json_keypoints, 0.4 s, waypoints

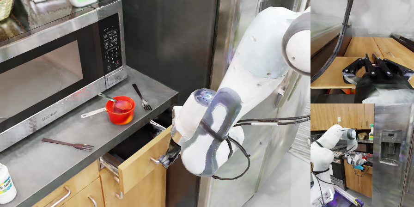R 634 85 -122, 32 5 -94, -14 99 1, 22. Camera 101 603 720, 59 -51 -63, -66 -75 0
{"arm": {"points": [595.3, 78.8, -8.1, 636.9, 64.2, -121.7, 631.2, 105.7, -121.4]}}

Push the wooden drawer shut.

{"arm": {"points": [665.8, 78.7, -9.2, 718.3, 64.0, -118.1, 713.3, 105.6, -118.1]}}
